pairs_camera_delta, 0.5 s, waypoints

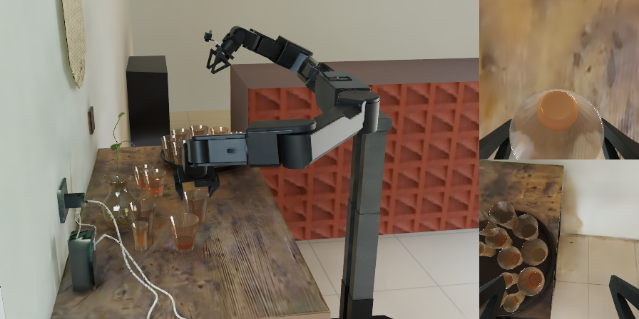R -111 -362 2241, -62 77 12, -23 -33 91, 98. L -126 103 1626, -8 76 64, 97 -9 22, 77. Camera 737, 0 -94 -34

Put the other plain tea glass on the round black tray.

R: position x=+0 y=+0 z=+0 grip=+1 | L: position x=+5 y=-89 z=+58 rotation rx=+0.2 ry=+2.8 rz=+1.4 grip=-7
